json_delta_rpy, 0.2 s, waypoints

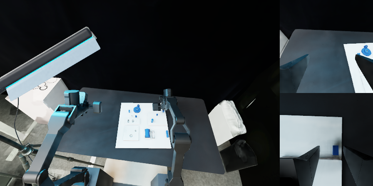R 512 -223 61, 44 5 -90, 11 -99 0, 43. L 352 253 287, 78 1 -63, 2 -100 0, 86. Camera -44 -67 861, 66 4 -75, 7 -100 1

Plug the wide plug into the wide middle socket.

{"right": {"position": {"x": 0.1, "y": -4.8, "z": -0.4}, "rotation": {"roll": 0.1, "pitch": 0.0, "yaw": -0.5}}, "left": {"rotation": {"roll": 0.0, "pitch": -0.1, "yaw": 0.0}}}
